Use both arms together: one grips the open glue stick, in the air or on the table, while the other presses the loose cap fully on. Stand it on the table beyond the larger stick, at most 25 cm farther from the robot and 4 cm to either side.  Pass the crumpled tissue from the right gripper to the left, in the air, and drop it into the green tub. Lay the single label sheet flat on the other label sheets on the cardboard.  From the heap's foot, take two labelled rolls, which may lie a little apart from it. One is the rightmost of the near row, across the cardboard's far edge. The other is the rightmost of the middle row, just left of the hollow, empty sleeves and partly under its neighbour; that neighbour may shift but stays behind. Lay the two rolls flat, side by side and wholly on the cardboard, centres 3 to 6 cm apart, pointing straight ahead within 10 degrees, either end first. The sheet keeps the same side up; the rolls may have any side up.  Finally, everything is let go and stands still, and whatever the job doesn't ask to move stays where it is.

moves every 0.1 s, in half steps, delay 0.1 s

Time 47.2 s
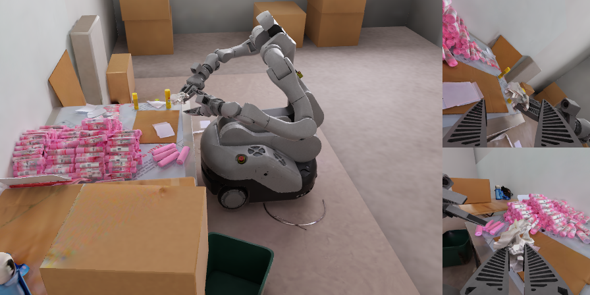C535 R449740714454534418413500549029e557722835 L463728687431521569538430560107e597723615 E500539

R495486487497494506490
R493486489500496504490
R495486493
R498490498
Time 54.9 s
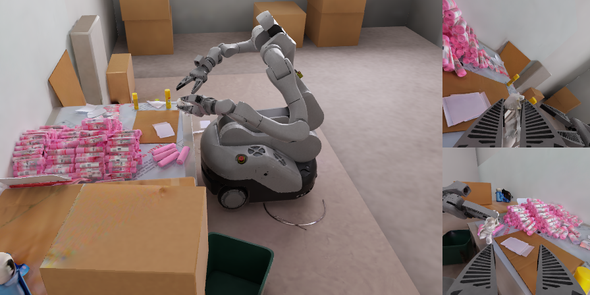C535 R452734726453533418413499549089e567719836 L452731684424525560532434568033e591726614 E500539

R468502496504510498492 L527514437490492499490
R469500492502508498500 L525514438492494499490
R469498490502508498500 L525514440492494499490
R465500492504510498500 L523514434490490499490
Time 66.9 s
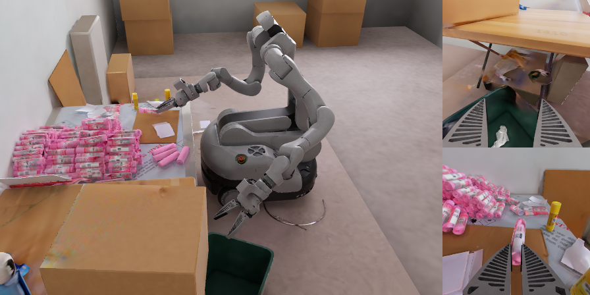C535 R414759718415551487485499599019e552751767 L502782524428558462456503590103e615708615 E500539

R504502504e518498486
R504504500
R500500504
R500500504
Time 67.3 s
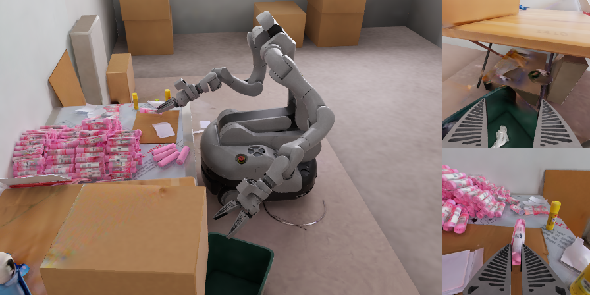C535 R414759718415551487484499599019e554751765 L502782524428558462456503590103e615708615 E500539

R500500504
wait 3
R500502502
R498506502502496498500
R496512502502490496500
R496514498503486494500
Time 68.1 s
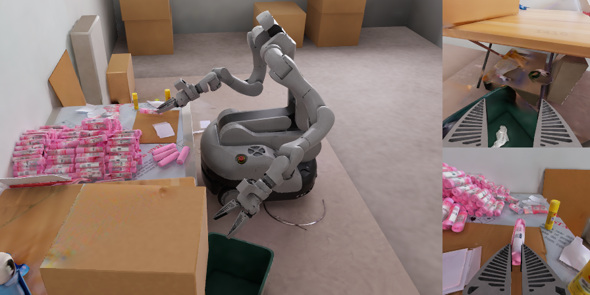C535 R414762719416553486482498598018e554751766 L502782524428558462456503590103e615708615 E500539

R496512498500490496500
R496512496500492498500
R498510496
R498506498
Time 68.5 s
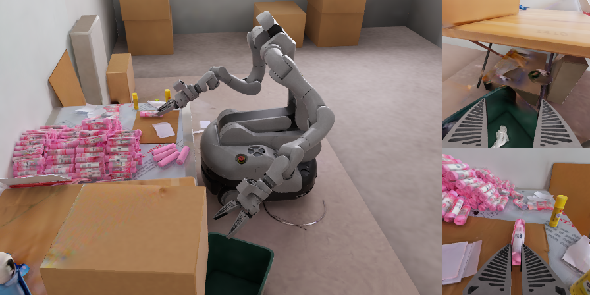C535 R414764719418554482477498597018e552751769 L502782524428558462456503590103e615708615 E500539

R498502498500498500514
R498502498500498500514
R498500496500500500510
R498500496
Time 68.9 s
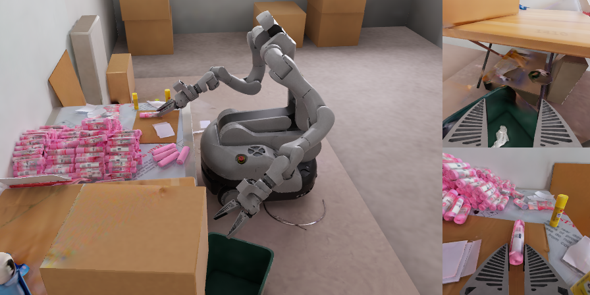C535 R414765719418554481476498597031e551751770 L502782524428558462456503590103e615708615 E500539

R498498496
R499496494
R498496496
R502486498
R506474499500504502500
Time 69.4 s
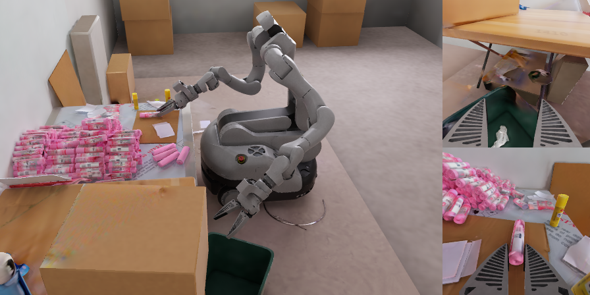C535 R414765719418554481476498597032e551751769 L502782524428558462456503590103e615708615 E500539

R510456497499506506500
R513446493497506508500e506498481
R504460478500500504500
R497478457500494500500
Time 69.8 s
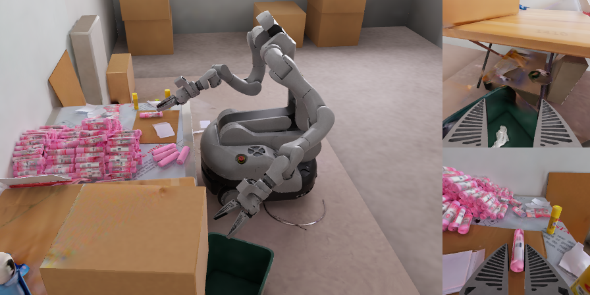C535 R415756718415551484480498598032e551751766 L502782524428558462456503590103e615708615 E500539

R487488440500488500500
R481498432500484498500
R478502427502482498500
R478500427502482498500
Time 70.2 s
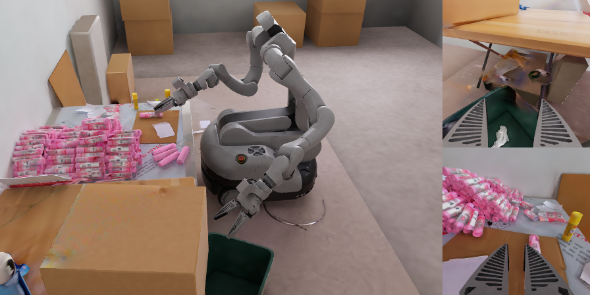C535 R413755706418552477472498596032e545750763 L502782524428558462456503590103e615708615 E500539

R478500429502482498500
R478500429500484498500
R478500431500484498500
R481498437500486498500
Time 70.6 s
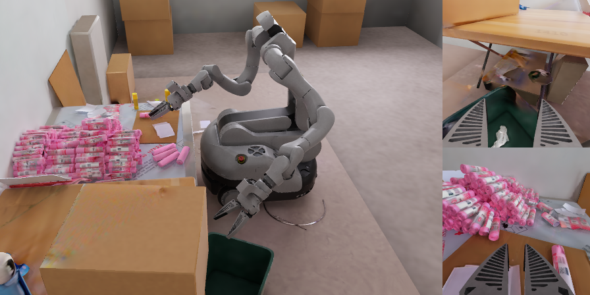C535 R408756690422554466459498591032e535748761 L502782524428558462456503590103e615708615 E500539

R483496454500490500500
R488496460500490500500e463492508
R490498467500492500500e464492512
R484496480502496500500
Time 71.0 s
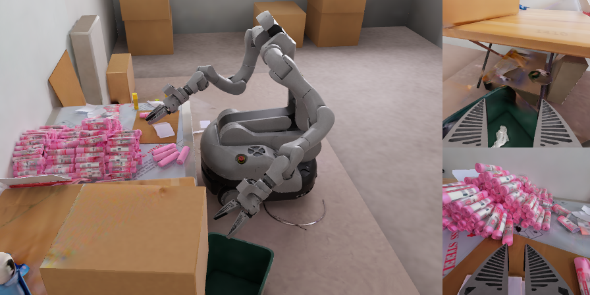C535 R406756682425554461453498588032e529746760 L502782524428558462456503590103e615708615 E500539

R490496481500496500500
R494498481
R498500484500496500500
R497498488e481496512
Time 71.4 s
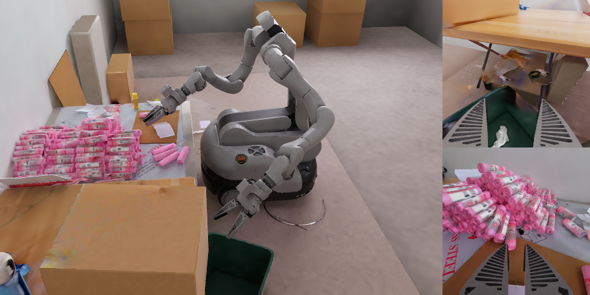C535 R404756679426554460451498587032e524745761 L502782524428558462456503590103e615708615 E500539

R497498488500496500500e478496514
R491498495
R495498489500496500500
R497498488
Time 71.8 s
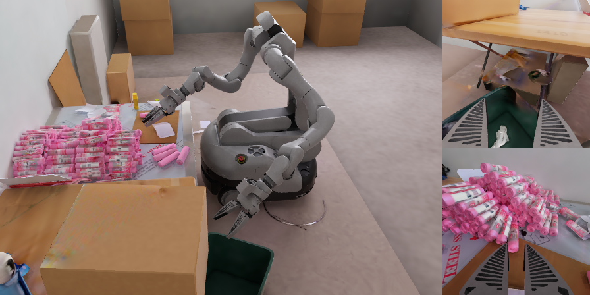C535 R404756677427554458449498586032e522744762 L502782524428558462456503590103e615708615 E500539

R499498494
hold
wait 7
R494504495
R487506490
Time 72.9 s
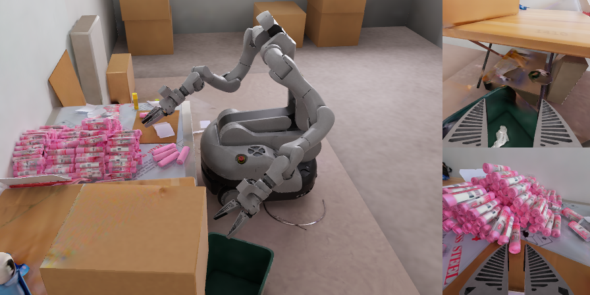C535 R404756675428555457448498586032e521744762 L502782524428558462456503590103e615708615 E500539

R473514487
R464518482
R464522482
R466524484
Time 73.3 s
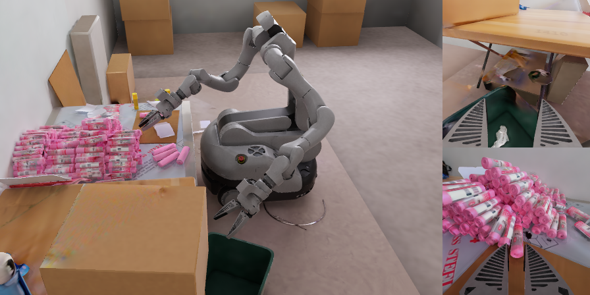C535 R399760672428555457448499585032e518743761 L502782524428558462456503590103e615708615 E500539

R475524491
R482524496
R488518501
R492514503
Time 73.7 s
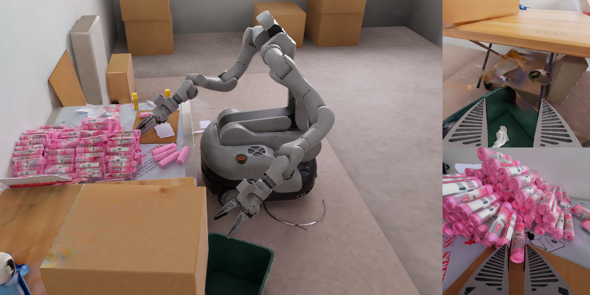C535 R395764669428555457448499585032e517742760 L502782524428558462456503590103e615708615 E500539

R493506505502502500495
R496504504502502500495
R496500504502500500490
R497500506502500500490
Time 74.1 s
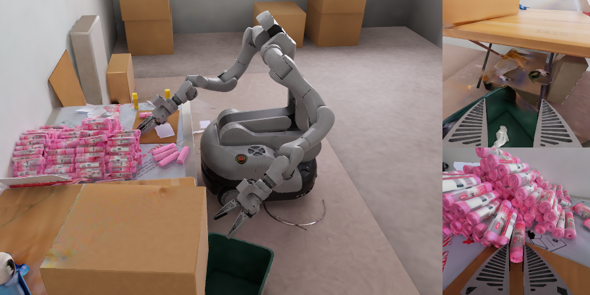C535 R395766669428555457448499585025e517741760 L502782524428558462456503590103e615708615 E500539

R497502506502500500490
R499504506502502500490
R499502506500502500495
R500502504500500500495
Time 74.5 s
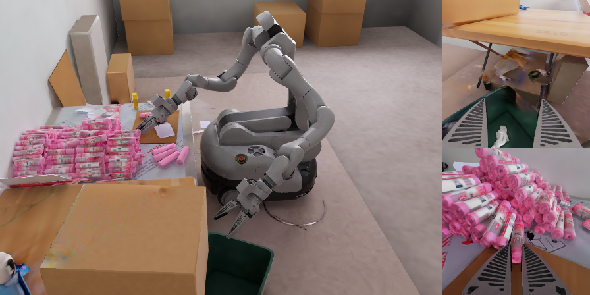C535 R394765669428555457448498586020e516741760 L502782524428558462456503590103e615708615 E500539

R506498505500500500495
R511492509500500500505
R526480517
R540472523
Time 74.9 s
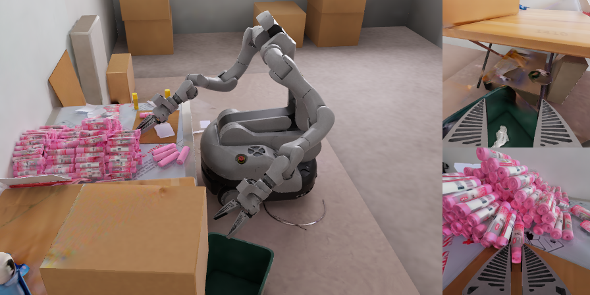C535 R396763670428554457448498585020e517742761 L502782524428558462456503590103e615708615 E500539

R549472532500504500500
R552474540500506500500
R547488551498512500500
R540500559498518500500
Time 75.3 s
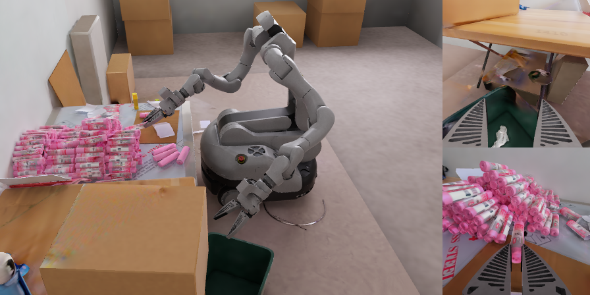C535 R404757678425554460452497587020e524745762 L502782524428558462456503590103e615708615 E500539

R535510564498522500500
R531512568498524502500
R527512565498524502500
R524510557498522502500
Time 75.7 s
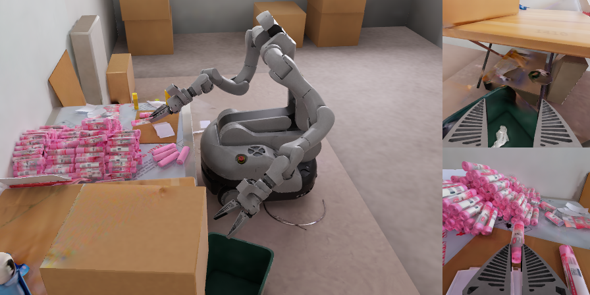C535 R409758691420552472465497594020e535749763 L502782524428558462456503590103e615708615 E500539

R520506538498516502500
R517504530498512500500e551500478
R515504528498510500500e551498474
R518508520496510500500
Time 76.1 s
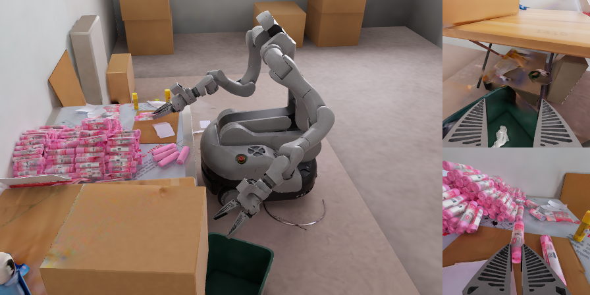C535 R412758700416551481476497597020e544750761 L502782524428558462456503590103e615708615 E500539

R512508517498508500500
R508502515498506500500
R507500511e526496483
R505498513498506502500e529494479
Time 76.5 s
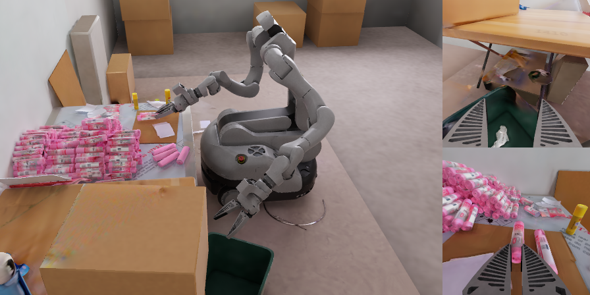C535 R413759704415550485481497598020e550749759 L502782524428558462456503590103e615708615 E500539

R509504507
R507502507498504500500
R505500509
R505498509498504500500e520496486
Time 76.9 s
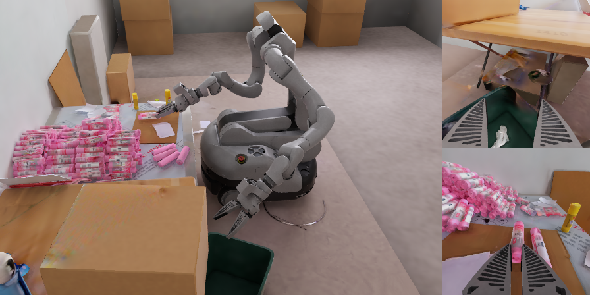C535 R415760706415551487483498599020e553749757 L502782524428558462456503590103e615708615 E500539

R501498506e518494486
hold
hold
hold
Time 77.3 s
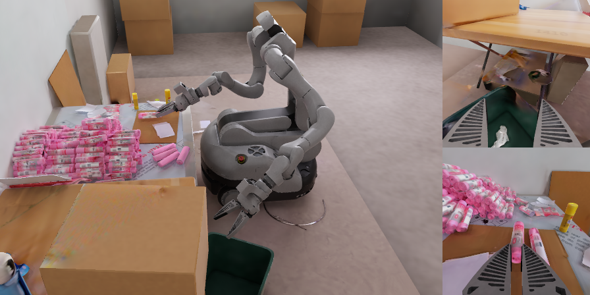C535 R415759706415551488485498599020e555748756 L502782524428558462456503590103e615708615 E500539

hold
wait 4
R498506500500498498500
R496512500500494496500
R492518497501492494500
